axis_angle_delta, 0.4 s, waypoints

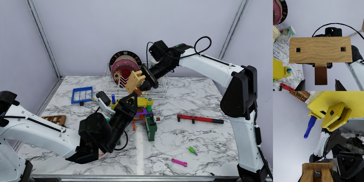R 288 16 274, -38 83 -40, -75 -53 -39, 34. L 205 19 285, 90 -41 16, -30 -28 91, 43. Camera -186 11 652, 77 -1 -64, 0 -100 2

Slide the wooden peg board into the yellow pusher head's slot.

right rotation: -0.21 -0.26 -0.94 0.2; gripper: 0.0
left position: 1.9 -1.5 0.4; rotation: -0.21 0.11 -0.97 0.8; gripper: 4.4
